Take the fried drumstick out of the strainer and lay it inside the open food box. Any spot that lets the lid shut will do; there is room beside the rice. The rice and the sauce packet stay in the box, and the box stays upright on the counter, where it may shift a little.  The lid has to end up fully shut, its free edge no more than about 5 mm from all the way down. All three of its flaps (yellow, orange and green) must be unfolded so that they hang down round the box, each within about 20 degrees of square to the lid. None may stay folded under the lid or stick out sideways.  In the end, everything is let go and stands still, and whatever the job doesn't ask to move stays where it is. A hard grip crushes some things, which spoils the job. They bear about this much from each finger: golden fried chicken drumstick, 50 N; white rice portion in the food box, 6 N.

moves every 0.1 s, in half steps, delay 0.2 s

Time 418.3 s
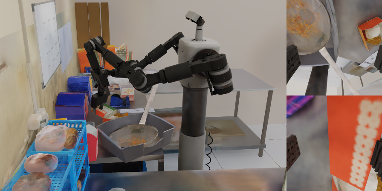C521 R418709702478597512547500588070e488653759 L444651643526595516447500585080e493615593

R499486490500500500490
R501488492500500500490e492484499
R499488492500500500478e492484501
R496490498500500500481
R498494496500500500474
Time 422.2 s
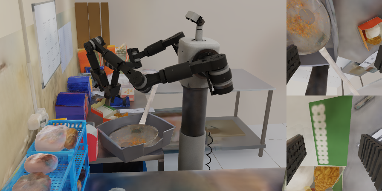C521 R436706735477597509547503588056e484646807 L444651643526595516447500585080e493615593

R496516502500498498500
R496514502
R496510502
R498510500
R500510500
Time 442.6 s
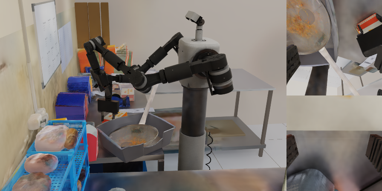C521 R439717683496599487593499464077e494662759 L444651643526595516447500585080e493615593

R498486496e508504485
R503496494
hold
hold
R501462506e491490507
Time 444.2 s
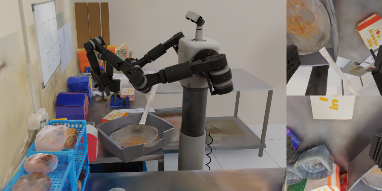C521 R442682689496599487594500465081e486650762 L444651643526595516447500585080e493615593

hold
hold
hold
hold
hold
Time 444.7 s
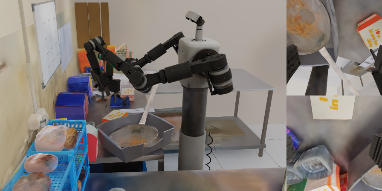C521 R442682689496599487594500465081e486650762 L444651643526595516447500585080e493615593

hold
hold
hold
hold
hold
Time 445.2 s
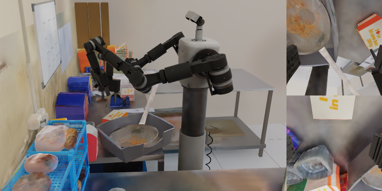C521 R442682689496599487594500465081e486650762 L444651643526595516447500585080e493615593

done
